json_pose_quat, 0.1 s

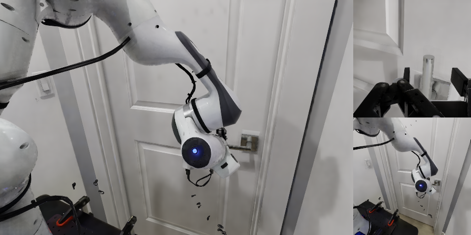R 564 -294 287, 89 -1 -46, 46 8 88, 58. Camera -93 -414 690, 83 40 -39, 42 -91 -3
{"arm": {"position": [0.564, -0.294, 0.287], "rotation": [0.384, 0.583, 0.625, 0.348], "gripper": 0.058}}

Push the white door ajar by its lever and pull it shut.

{"arm": {"position": [0.586, -0.305, 0.276], "rotation": [0.408, 0.602, 0.590, 0.349], "gripper": 0.059}}
